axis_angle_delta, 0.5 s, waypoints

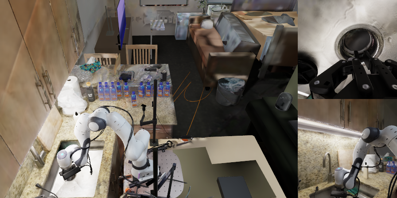R 585 -77 30, 12 -17 -98, 83 56 0, 12. Camera 17 964 1626, -7 -77 -63, -100 10 0

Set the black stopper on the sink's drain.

position: -1.9 -2.5 3.6; rotation: 0.05 0.03 -1.00 5.2; gripper: 3.6
